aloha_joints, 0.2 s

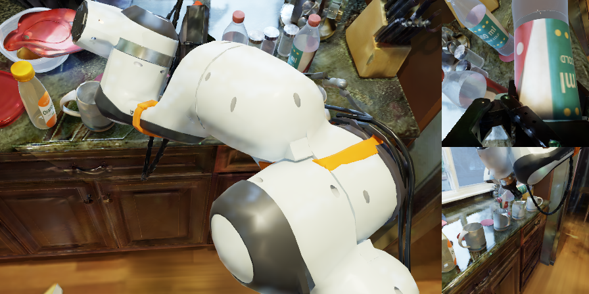R joints 20 17 16 -100 -58 99 -22, 615 179 399, 36 -70 -62, -87 0 -50, 63. Camera -27 197 1091, 54 -4 -84, 7 -99 9
[0.350, 0.300, 0.281, -1.746, -1.011, 1.736, -0.381, 0.71]

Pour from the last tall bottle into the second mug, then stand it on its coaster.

[0.351, 0.303, 0.292, -1.742, -1.014, 1.730, -0.386, 0.25]
